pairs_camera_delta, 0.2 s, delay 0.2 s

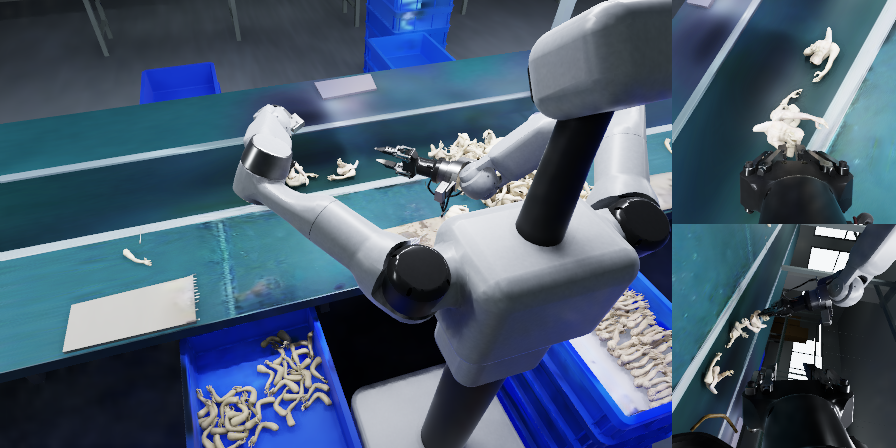R 128 -202 1253, -85 -31 43, -17 -61 -78, 43. L -163 -170 1409, 2 31 95, 71 66 -24, 12. Camera 981, 0 -71 -71

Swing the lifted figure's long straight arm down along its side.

R: position x=+0 y=+0 z=+1 rotation rx=-0.2 ry=+0.1 rz=+0.2 grip=+1 | L: position x=-47 y=+12 z=+14 rotation rx=+0.8 ry=-8.1 rz=-7.1 grip=-12
